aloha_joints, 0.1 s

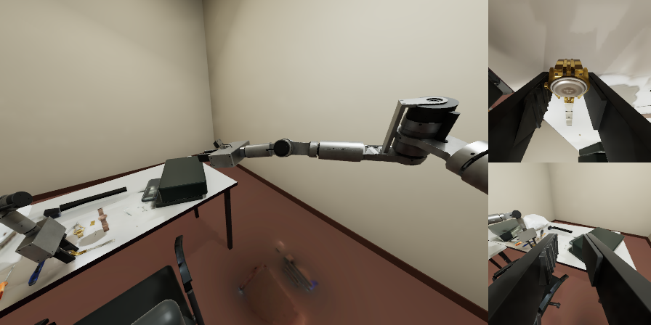R joints 17 71 -3 -60 122 9 -16, 665 145 408, 41 88 -26, 91 -42 0, 31. L joints 61 47 -104 -49 -59 88 -108, 537 718 16, 12 -22 -97, 85 53 -2, 37. Base. Camera 121 0 648, 90 0 -44, 0 -100 0
[1.057, 0.823, -1.821, -0.851, -1.026, 1.538, -1.878, 0.52, 0.304, 1.239, -0.045, -1.049, 2.123, 0.154, -0.286, 0.43, 0.000, 0.000, 0.000]

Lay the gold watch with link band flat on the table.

[1.067, 0.824, -1.829, -0.855, -1.028, 1.532, -1.876, 0.00, 0.304, 1.239, -0.045, -1.049, 2.123, 0.154, -0.286, 0.42, 0.000, 0.000, 0.000]
